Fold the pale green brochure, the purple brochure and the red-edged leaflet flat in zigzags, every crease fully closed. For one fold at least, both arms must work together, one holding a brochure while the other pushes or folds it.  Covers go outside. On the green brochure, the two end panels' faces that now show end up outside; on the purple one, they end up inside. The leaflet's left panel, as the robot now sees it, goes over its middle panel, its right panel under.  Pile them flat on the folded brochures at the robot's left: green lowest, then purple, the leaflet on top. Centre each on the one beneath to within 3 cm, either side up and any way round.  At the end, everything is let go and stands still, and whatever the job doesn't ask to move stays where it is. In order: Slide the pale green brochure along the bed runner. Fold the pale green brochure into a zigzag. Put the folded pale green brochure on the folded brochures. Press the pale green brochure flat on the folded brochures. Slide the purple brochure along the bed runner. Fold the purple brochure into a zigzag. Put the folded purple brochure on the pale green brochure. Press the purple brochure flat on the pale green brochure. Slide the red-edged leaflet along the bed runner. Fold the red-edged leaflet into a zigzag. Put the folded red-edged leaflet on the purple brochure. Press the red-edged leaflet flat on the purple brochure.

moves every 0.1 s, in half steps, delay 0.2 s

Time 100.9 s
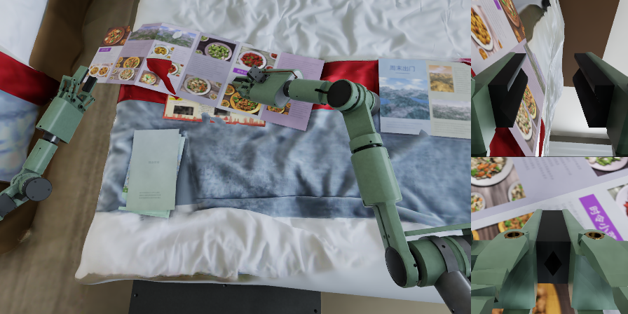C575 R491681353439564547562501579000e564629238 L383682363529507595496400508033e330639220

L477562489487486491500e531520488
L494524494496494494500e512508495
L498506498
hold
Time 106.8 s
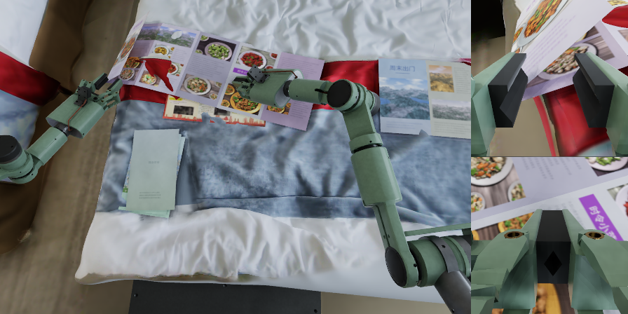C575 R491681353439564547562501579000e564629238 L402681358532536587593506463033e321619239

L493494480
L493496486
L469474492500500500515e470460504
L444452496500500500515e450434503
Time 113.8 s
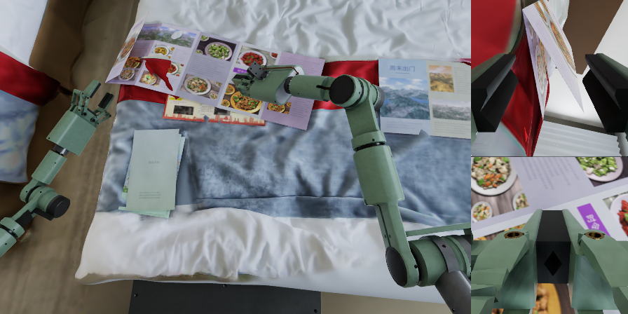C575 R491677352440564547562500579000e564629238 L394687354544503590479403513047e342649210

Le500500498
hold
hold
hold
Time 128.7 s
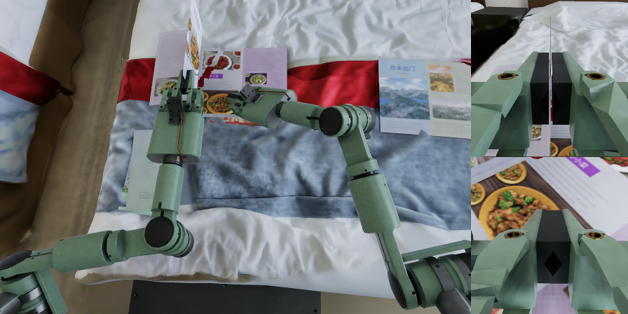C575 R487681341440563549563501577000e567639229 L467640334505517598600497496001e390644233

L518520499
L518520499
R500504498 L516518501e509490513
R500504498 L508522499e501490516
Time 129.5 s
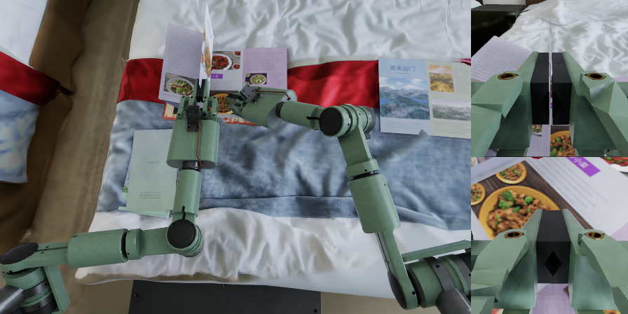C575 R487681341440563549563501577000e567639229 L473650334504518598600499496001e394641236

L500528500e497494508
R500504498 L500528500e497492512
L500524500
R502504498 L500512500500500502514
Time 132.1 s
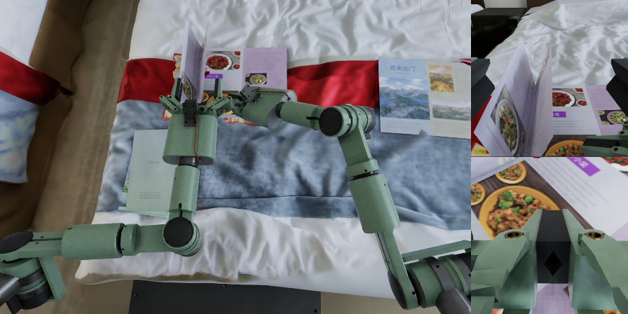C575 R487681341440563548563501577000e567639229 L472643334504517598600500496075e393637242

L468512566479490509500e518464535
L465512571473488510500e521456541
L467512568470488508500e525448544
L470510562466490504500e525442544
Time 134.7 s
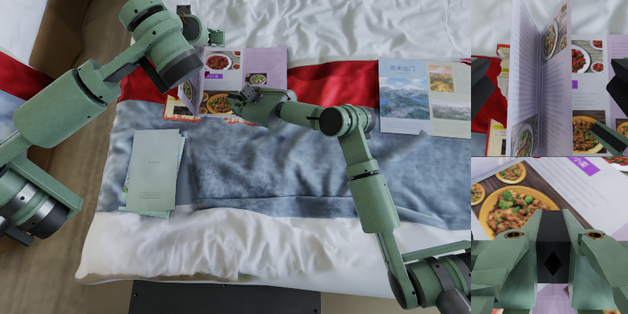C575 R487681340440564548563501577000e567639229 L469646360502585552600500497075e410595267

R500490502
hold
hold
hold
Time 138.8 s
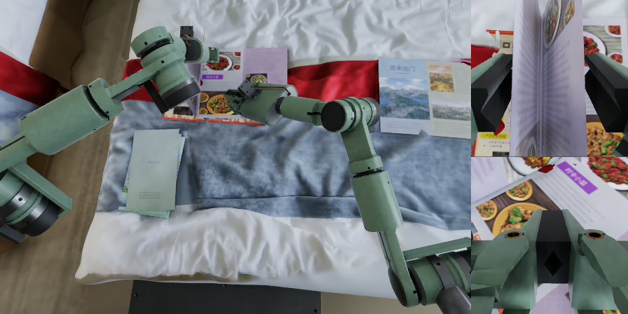C575 R486675340440564548563501578000e567638230 L467660359502585552600500496037e405599268

L500500500500500500488
hold
hold
hold
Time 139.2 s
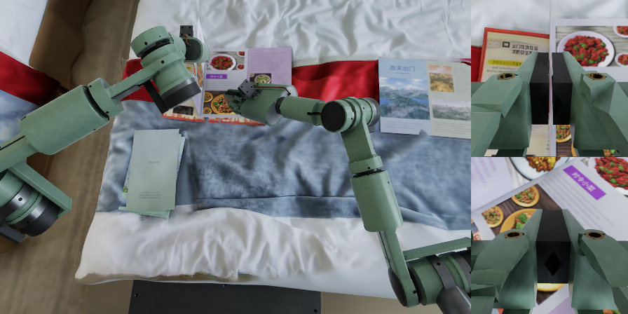C575 R486675340440564548563501578000e567638230 L467660360502585552600500496002e405599268

L498496500
L500490500
L500468500
L500448500
L500464502
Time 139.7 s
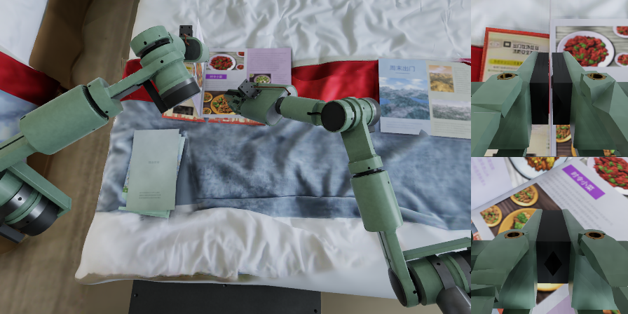C575 R486675340440564548563501578000e567638230 L467659359502585552600500496002e405598268

L500490502
hold
hold
L458510503501502520499e504500498
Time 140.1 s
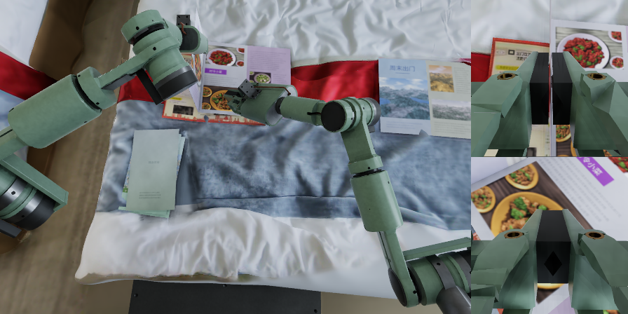C575 R486675340440564548563501578000e567638230 L467652360502585553600500496002e405595269

L364520509504502564499e514496495
L302504509504500594499e522494493
L338480503503498576499e520494495
L434484500502496530499e508498497
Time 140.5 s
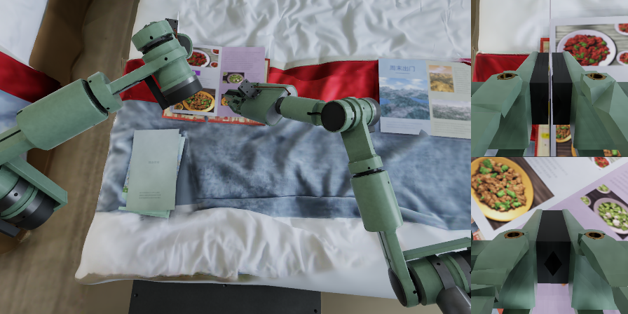C575 R486675340440564548563501578000e567638230 L447655361476581554595531495002e406595269

L488496501
hold
hold
hold
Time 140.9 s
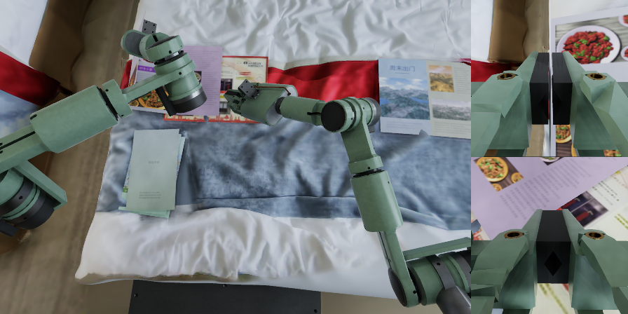C575 R486675340440564548563501578000e567638230 L432653362457572554585553498002e408595268

R472510504e482494503
R418526507e449480509
R406526502e441478510
R448510499e468488504
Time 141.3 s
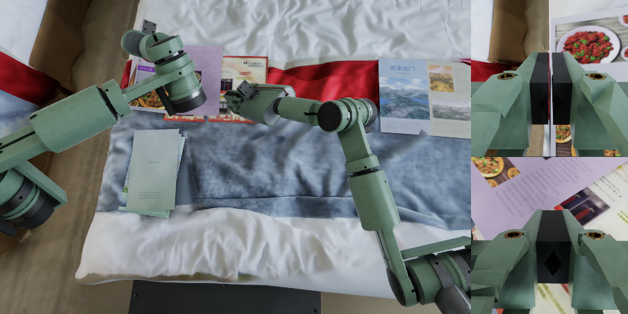C575 R483678341441565548563501577000e565637230 L432653362457572554585553498002e408594268

R488500499
hold
hold
hold
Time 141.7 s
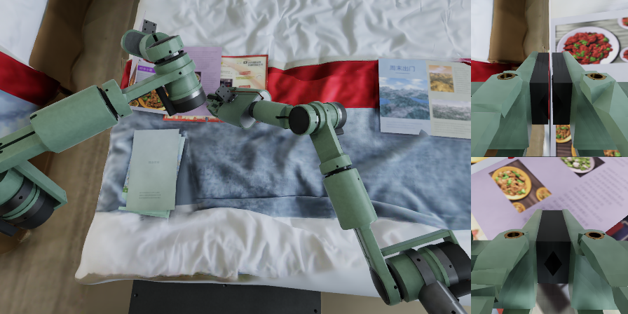C575 R472680340440564547563501578000e558635231 L432653362457572554585553497002e408594268

hold
R500502500
R500504500
R500506500
R500506500
R500506500
R500506500
R500506500
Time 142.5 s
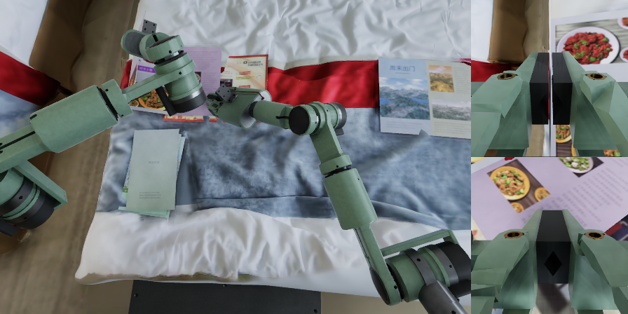C575 R472681340440564547563501578000e558635231 L432653362457572554585553497002e408594268

R500506500
R500506500e510500505
R500506498e512500505
R500500500
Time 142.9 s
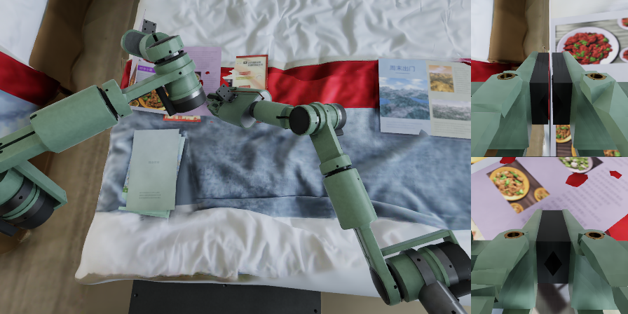C575 R472681341440564548563502578000e559635231 L432653362456572554585553498002e408594268

hold
hold
hold
hold
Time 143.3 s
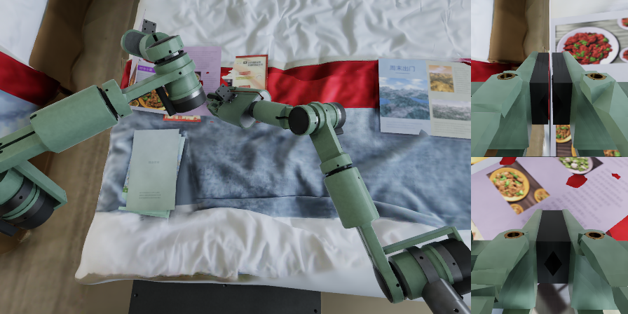C575 R472681341440564548563501578000e560634232 L432653362456572554585553498002e407594269

L502464500499500484499
L502430500498500468499
L502424504499500462499
L504432502499500462499
L510444501498500464499
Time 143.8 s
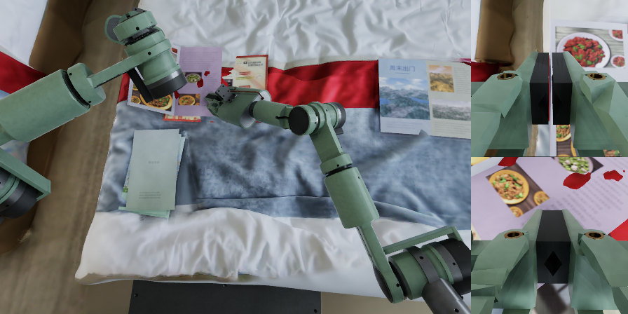C575 R472681341440564548563501578000e560634232 L433644361468578554592539497002e398592272

L514452501498498464499
L516462501499500462499
L510474501499500462499
L508484499500500464499
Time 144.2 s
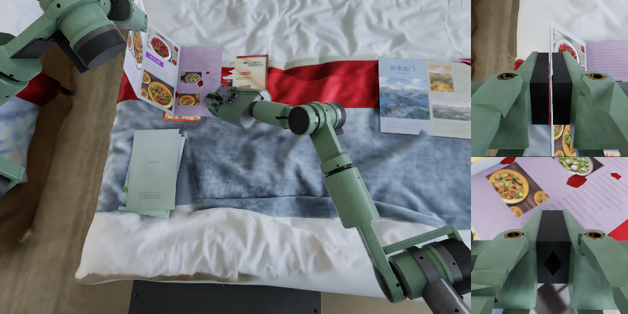C575 R472681341440564548563501578000e560634232 L438632361492584553599511496002e385590275

L508488499499500462499
L508496499497500462499
L508502499498500464499
L512508499497500462499
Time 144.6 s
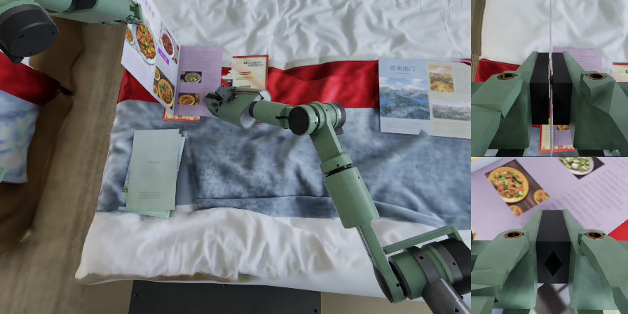C575 R472681341440564548563502578000e560634232 L440628361517584552598483496002e374596274

L512514499498498464499
L514520499498498464499
L514526499498500464499
L508518499499500478499
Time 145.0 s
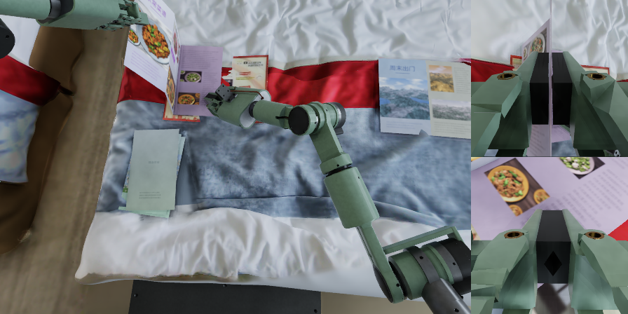C575 R472681341440564548563502578000e560634232 L443630361539577551590457496002e365605270

L506520498499498482499
L512522499498498476499
L510526499498498476499
L510528499499500478499
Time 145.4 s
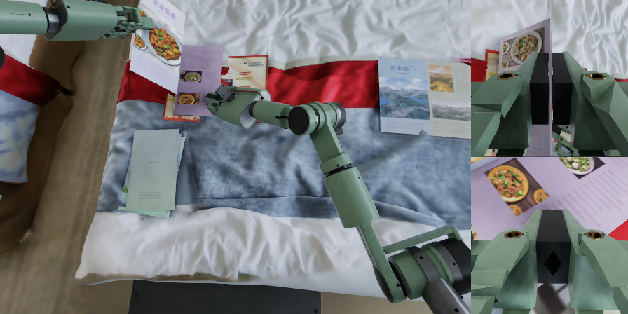C575 R472681341440564548563501578000e560634232 L445634361553568551580441496002e360614264

L508530499499500478499
L510526499499498478499
L508522499499498482499
L506524500499500484499
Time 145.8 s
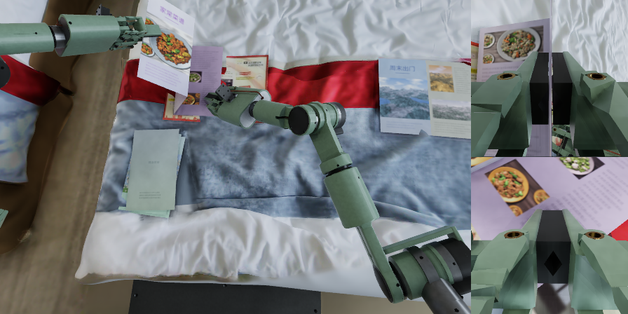C575 R472681341440564548563501578000e560634232 L448639361563559550569428497002e358622258

L506524500499500484499
L506522500499498484499
L504522500499500488499
L504518500497500490499
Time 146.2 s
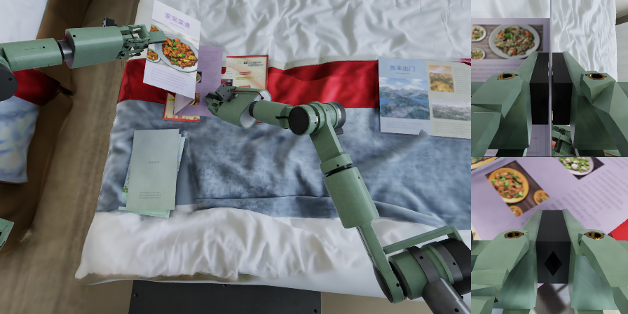C575 R472681341440564548563501578000e560634232 L449644361570551550560420497002e358628253

L506514500497500488499
L502508500500500494499
L502508500500498494499
L504512500499498492499
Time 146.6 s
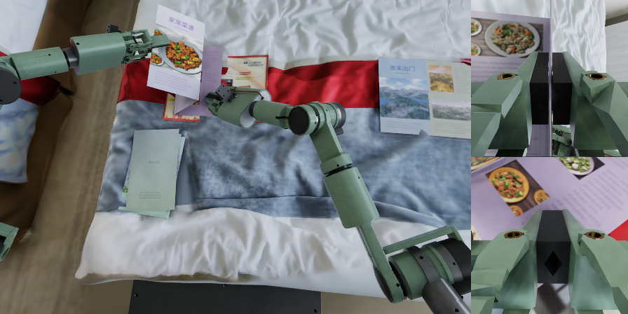C575 R472681341440564548563501578000e560634232 L450647361574546550554416497002e358631250

L502512500498500494499
L502510500498500494499
L502508500500500494499
L502508500500500494499
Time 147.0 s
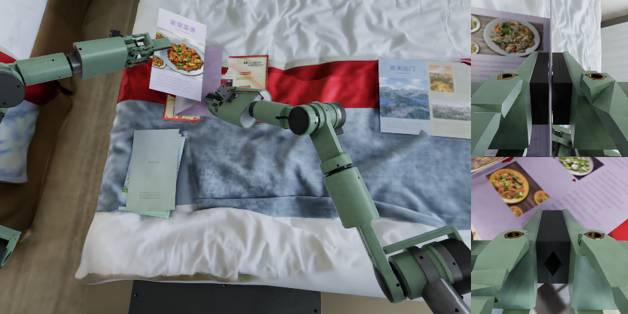C575 R472681341440564548563501578000e560634232 L450649361575543550551414498002e358632248

L502508500
L502506500500498496499
L502506500500498494499
L502506500
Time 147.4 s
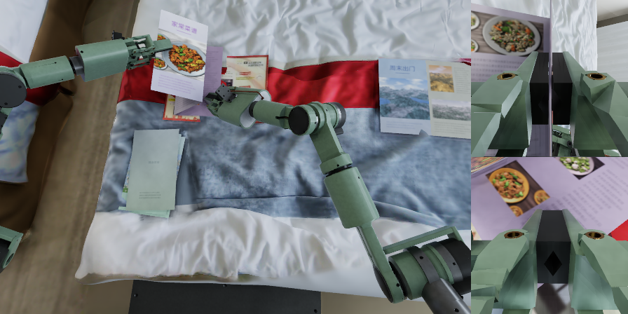C575 R472681341440564548563501578000e560634232 L451651361577540550548412497002e359633248

L502506500
L502504500500500496499
L500504502
L500504502
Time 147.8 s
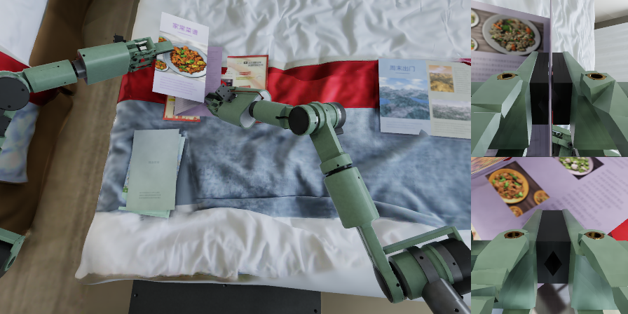C575 R472681341440564548563501578000e560634232 L451652361578538550546411498002e359635246

L502504500498500498499
L502504500498500496499
L502504500
L502506500500500496499
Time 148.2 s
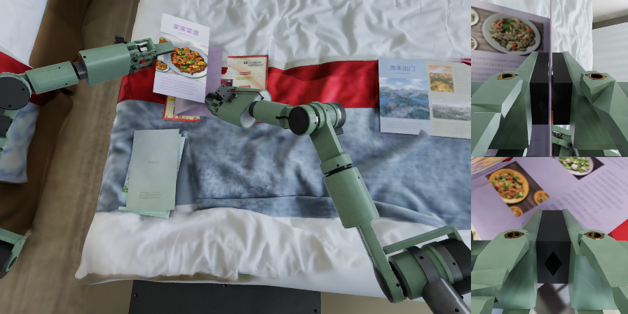C575 R472681341440564548563501578000e560634232 L451653361578537550544410498002e360635246

L500504500
L500504500
L500504500500500498499
hold
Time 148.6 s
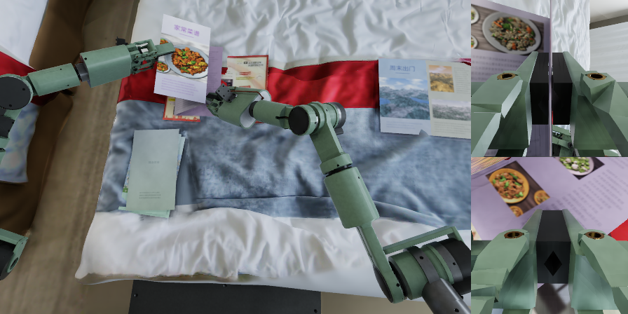C575 R472681341440564548563501578000e560634232 L452654361579535550542409498002e360636246

hold
hold
hold
R528468476
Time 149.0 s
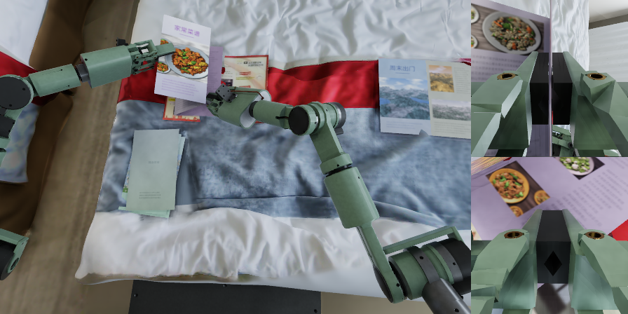C575 R472681341440564548563501578000e561635232 L452654361579535550541409497002e360636245

R557434454
R572438445
R575444447
R579446447
R577444447
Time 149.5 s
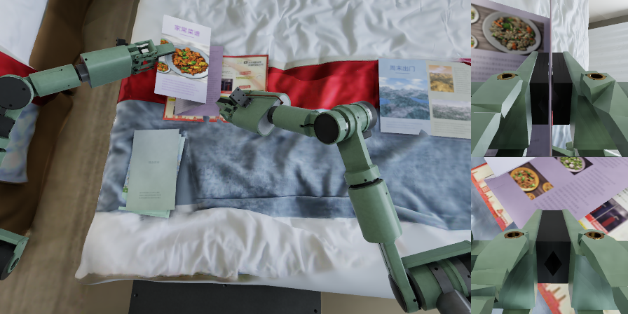C575 R484670331440564547563501578000e569641227 L452654361579535550541409498002e360636245

R575446447
R575446449
R575444447
R573444447
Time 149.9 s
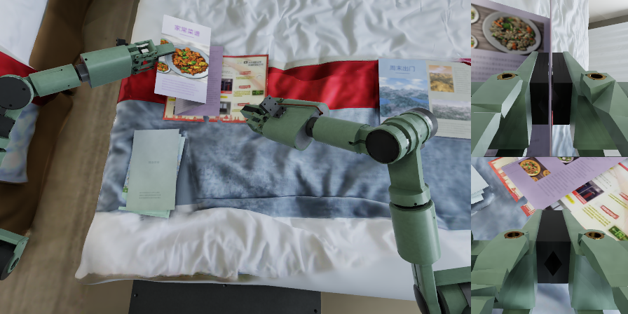C575 R500658319440565547563501578000e581645222 L452654361579535550541409498002e360636245

R544468471
R512490495
hold
hold
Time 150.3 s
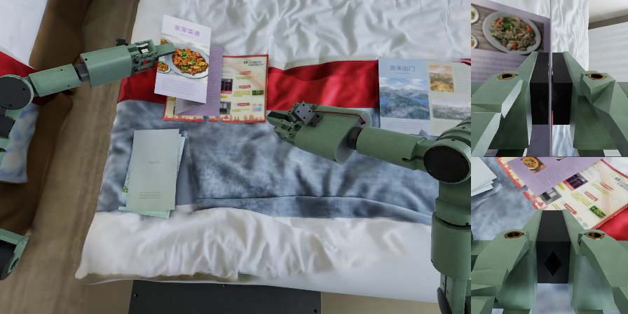C575 R512649312440565548563501578000e590645220 L452654361579535550541409498002e360636245

L503502484498502496499e501510488
L510506439495506488499e503536456
L506510387493510480499e506564411
L484510351492510474499e509582371
L451508335494506472499e511584341
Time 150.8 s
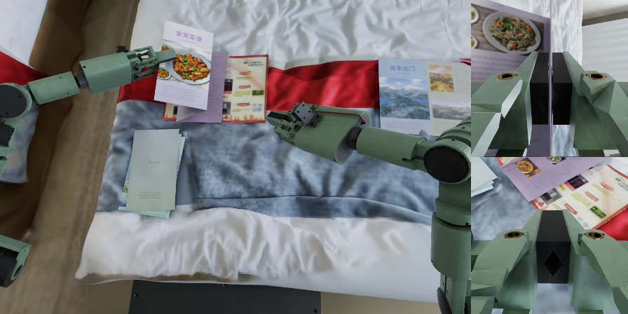C575 R512649312440565548563501578000e590645220 L453653352583530547535406498002e361641238

L419508331498500476499e514572321
L395506339501494482499e516552319
L392510359499490490499e515532337
L408512386500490496499e513514371
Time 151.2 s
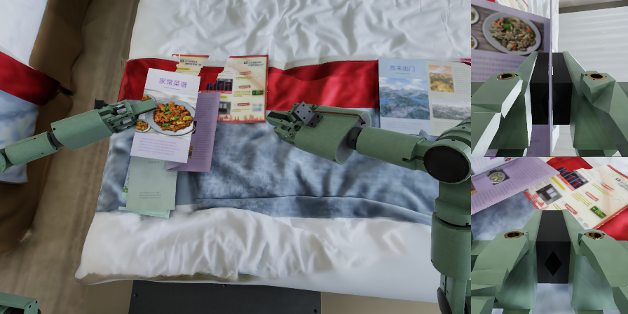C575 R512649312440565548563501578000e590645220 L441653319589515544518402498002e364656207

L441508428500494500499e511504419
L478504471e504500470
L498500494
hold
